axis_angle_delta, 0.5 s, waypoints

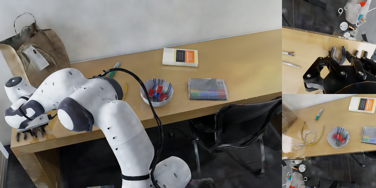R 475 508 18, 1 0 -100, -31 95 0, 55. Camera -342 69 1101, 68 -6 -73, -10 -100 -1

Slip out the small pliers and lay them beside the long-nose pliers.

position: 0.3 0.3 -0.3; rotation: -0.36 0.89 -0.27 0.9; gripper: 1.4
